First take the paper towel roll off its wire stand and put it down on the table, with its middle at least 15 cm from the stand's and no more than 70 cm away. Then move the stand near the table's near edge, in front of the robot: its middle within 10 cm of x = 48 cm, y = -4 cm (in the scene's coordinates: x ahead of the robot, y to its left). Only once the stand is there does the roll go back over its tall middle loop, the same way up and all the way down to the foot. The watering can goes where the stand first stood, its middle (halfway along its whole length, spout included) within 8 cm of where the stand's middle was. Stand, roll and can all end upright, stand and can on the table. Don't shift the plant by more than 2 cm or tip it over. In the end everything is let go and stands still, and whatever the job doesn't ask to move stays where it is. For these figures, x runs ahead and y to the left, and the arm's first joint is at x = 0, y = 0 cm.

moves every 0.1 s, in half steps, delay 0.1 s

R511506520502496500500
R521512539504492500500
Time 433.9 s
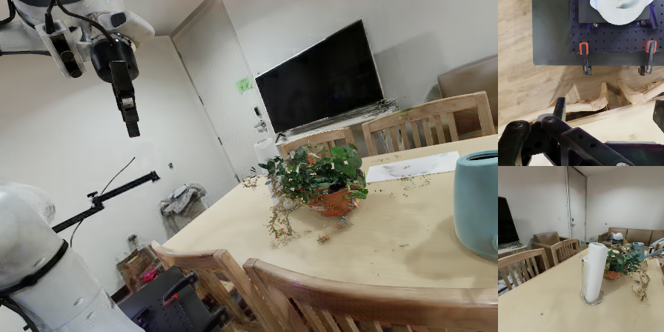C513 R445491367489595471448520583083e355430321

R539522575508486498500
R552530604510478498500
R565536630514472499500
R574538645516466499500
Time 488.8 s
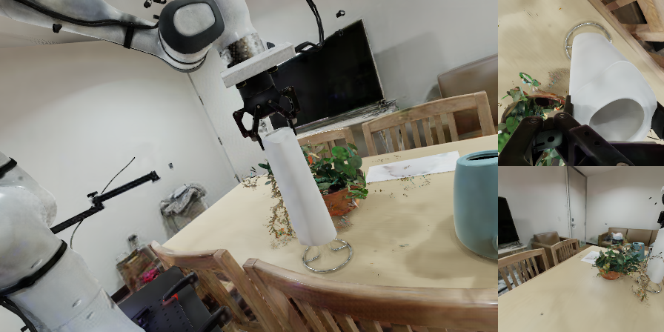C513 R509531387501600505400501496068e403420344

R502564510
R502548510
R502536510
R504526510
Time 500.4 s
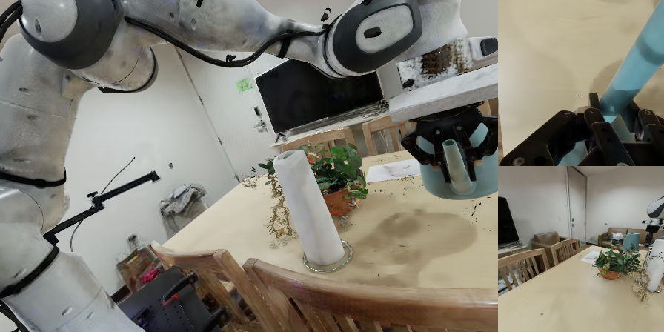C513 R571560356502600503419500559024e456455353

R440364596492512506490
R442368594492512504490
R442372596492512504490
R440376598492512504490
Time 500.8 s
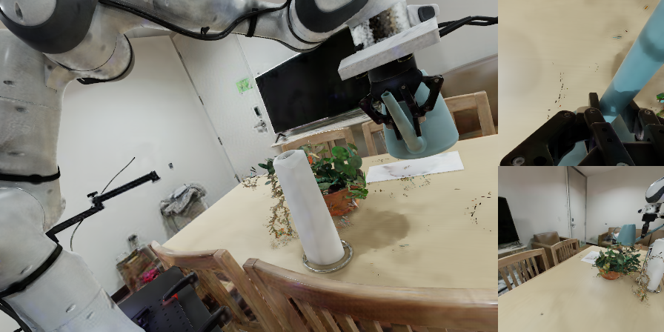C513 R566541374501600503421499561024e448446358

R438384604492512504490
R438388610492512504490
R434404619492512502490
R431416623492512502490
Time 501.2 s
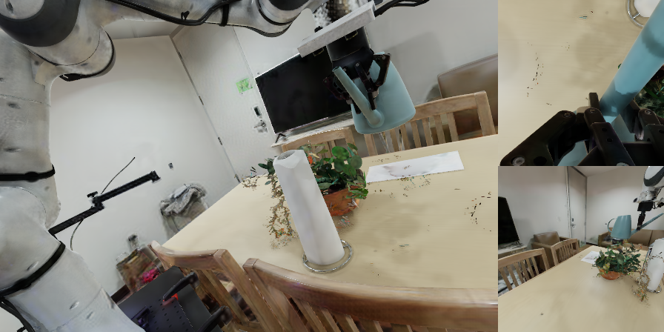C513 R557525393500600503422498563024e441440362

R419440623492510502490
R411458623492508502490
R400476620492508502490
R392490614492508500490
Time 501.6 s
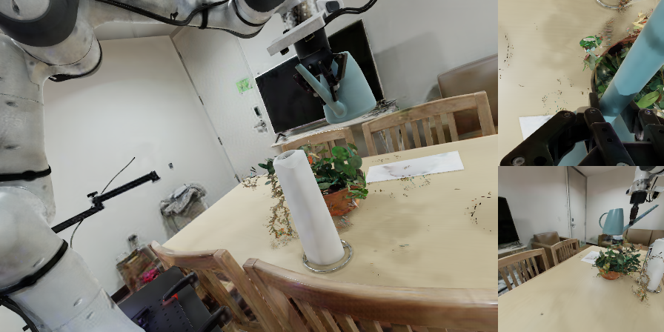C513 R548518412500600503423498563024e436438366

R386504608492508500490
R386512606492508498490
R390522606494508496490
R396530606494508496490
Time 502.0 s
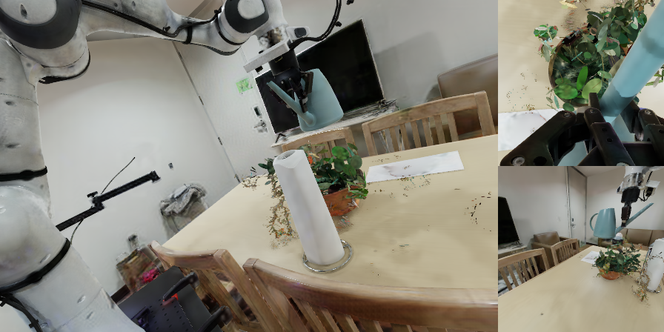C513 R529521435497600502422497563024e430435370

R400540602494508494490
R402548600494508494490
R405562594494510494490
R407574590496510494490
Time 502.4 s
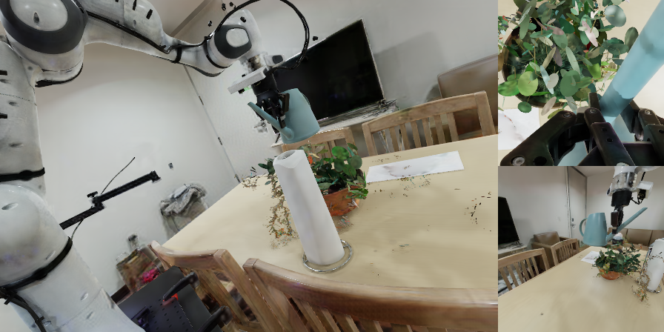C513 R512528454497600502423497563024e426435375

R413592579496512494490
R417606569496512494490
R420622551494514494490
R423630539494514494490
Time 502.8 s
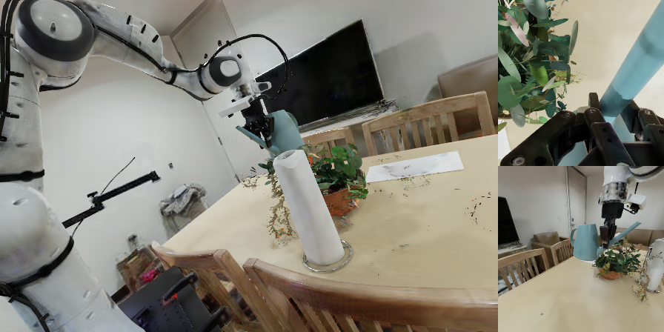C513 R499541466497600502424496565024e424437380

R433640525494514494490
R438646514496514492490
R456638504496514492490
R468628499496512494490
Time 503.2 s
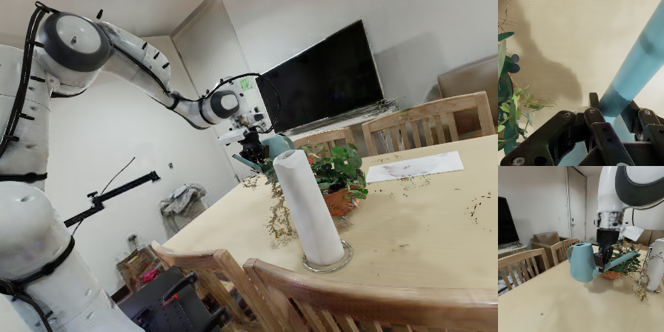C513 R485566471497600501427497568024e424442387

R482604497496510494490
R494586498498510494490
R502564498498508494490
R504550500498508494490
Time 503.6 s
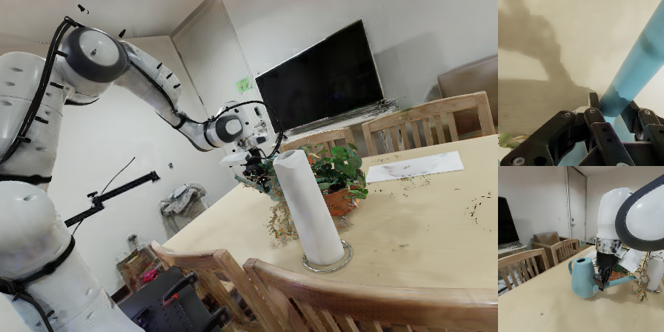C513 R482582470497600500429498570024e426447391

R506532500498506494490
R506522502498506494490
R506512502498506494490
R506506502498504494490
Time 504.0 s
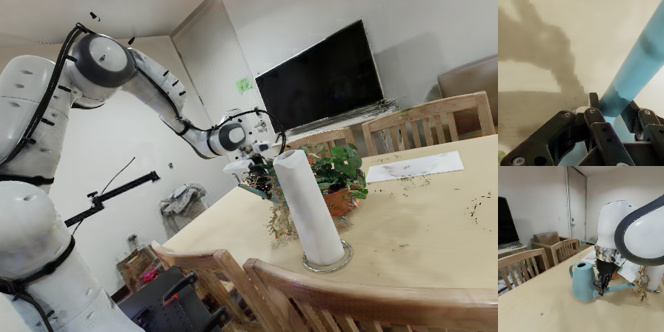C513 R482586470498600501429498571024e427449393

R504504502498504496490
R504504500496504496490
R504504500496504496490
R504504500496504496490
R504504502498504496490
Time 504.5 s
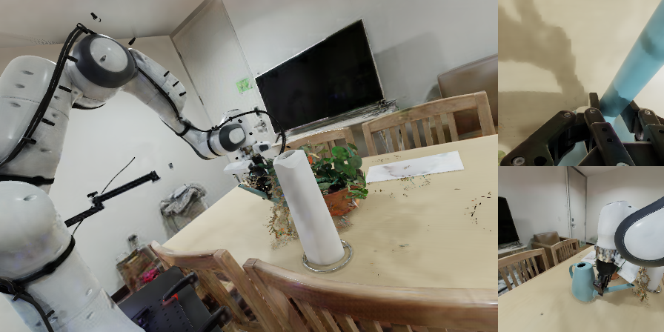C513 R482586470498600500430499571024e428449393

R504502502
R504502500
R506502500
R506502500
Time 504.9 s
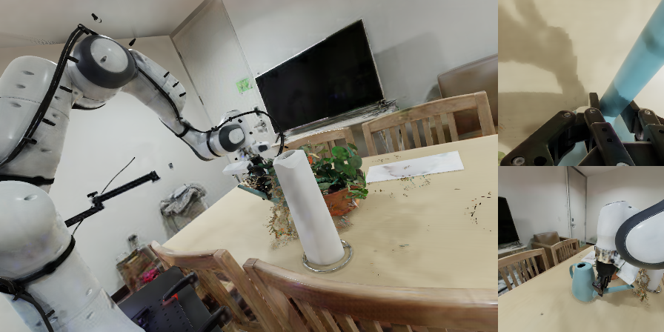C513 R482587471499600500430500572024e427450393

R506500500
R506500500
R504500500
hold
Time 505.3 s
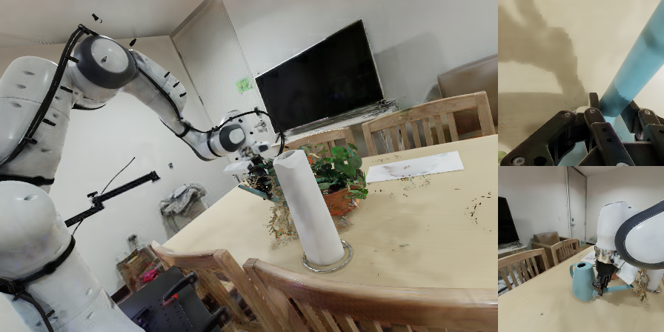C513 R483587470500600500431500572024e427450394

hold
hold
hold
R498498500500500500529
R498498500500500500529
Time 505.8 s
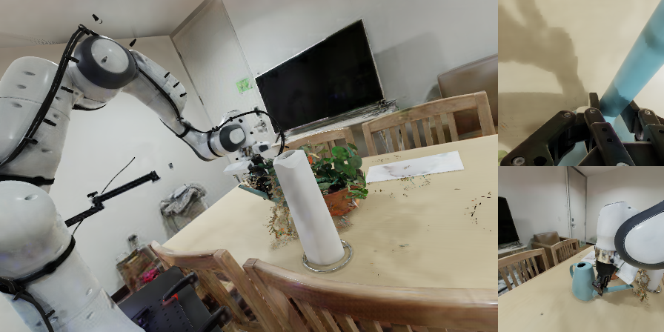C513 R483587470500600500431500572024e427450394

R498496500500500500529
R498498498498500500522
R498478494498500500513
R498458494
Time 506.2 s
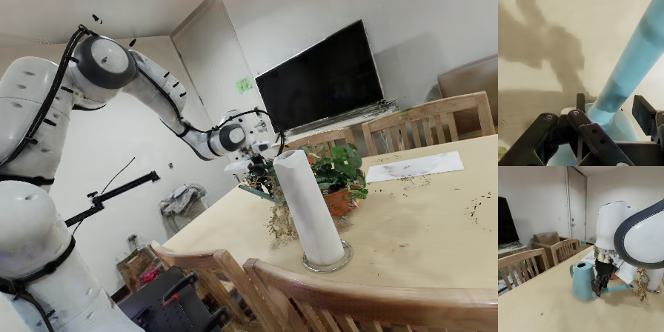C513 R483586471500600500430500572053e427449393

R494404490
R489354482
R479340471
R470346459
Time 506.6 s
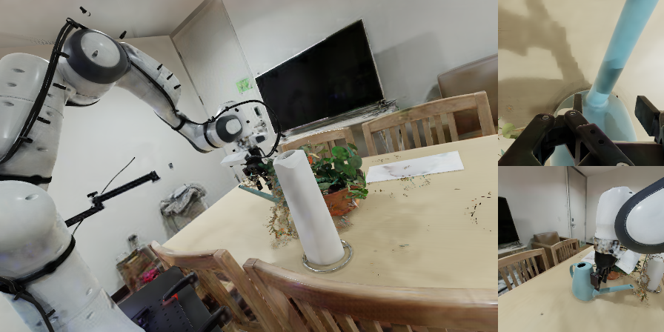C513 R484572473501600501430500572053e424444389

R466390453
R466430451
R470470459496500504500
R475492467496500504500
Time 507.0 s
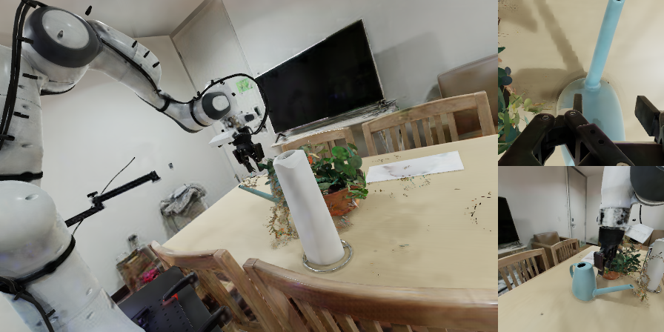C513 R483557470501600501430500572053e420437383

R481502473496500504500
R483502477
R485498479
R487498480
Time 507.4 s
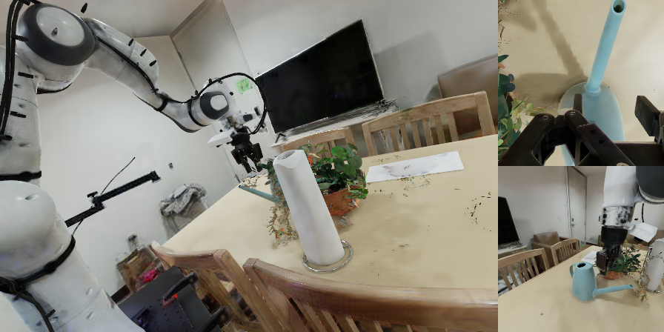C513 R481557469501600501430500572053e419435382

R487496482
R491494486
R494494492
R498496496
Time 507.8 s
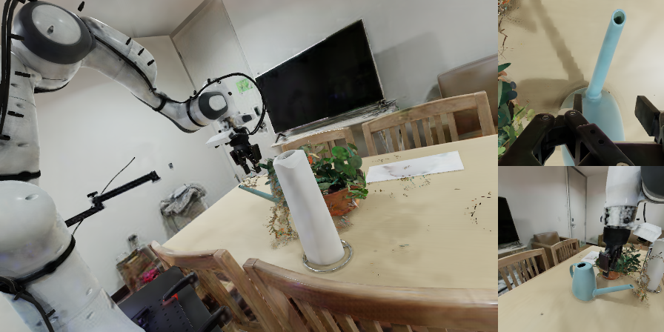C513 R480557467500600500430500572053e418435381

hold
hold
R502504502
R500502504
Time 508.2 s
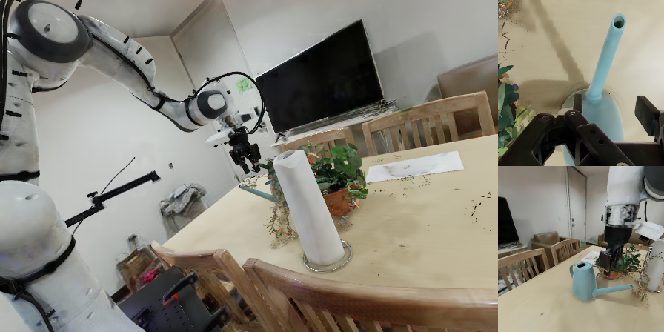C513 R480556466500600499431500572053e418434380

R500502504
R500502506
R500502506
R500502506
R500502504
R500502504
R502502504
R502502504
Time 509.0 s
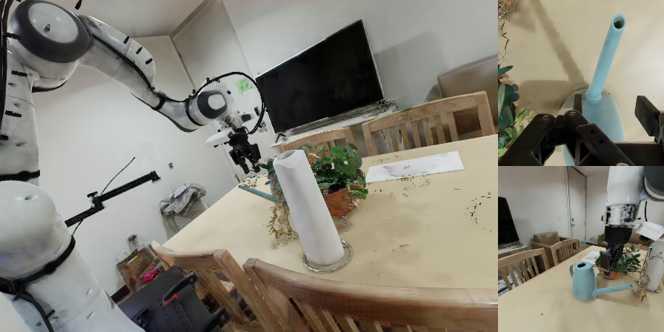C513 R480557466500600500431500572053e418434380

R502502504
R502502504
R502502504
R502502504
R502502504
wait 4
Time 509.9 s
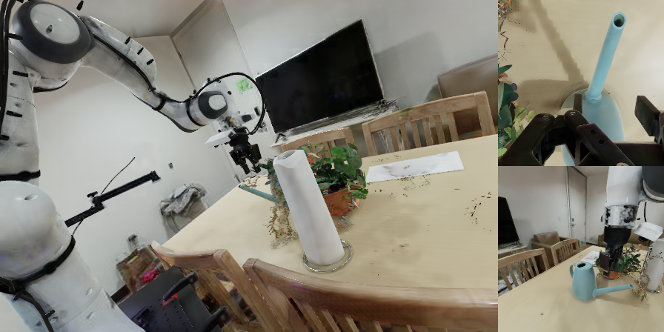C513 R480557466500600500431500572053e418434380

hold
hold
hold
hold
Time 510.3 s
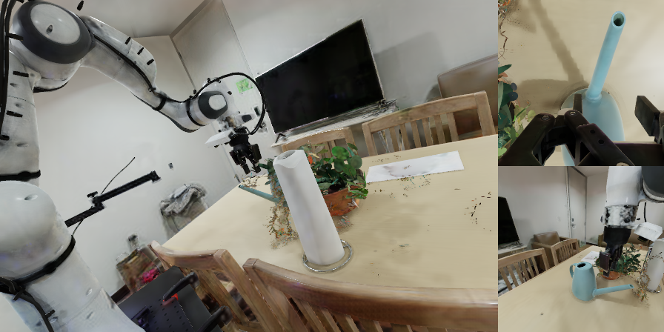C513 R480557466500600500431500572053e418435381

done
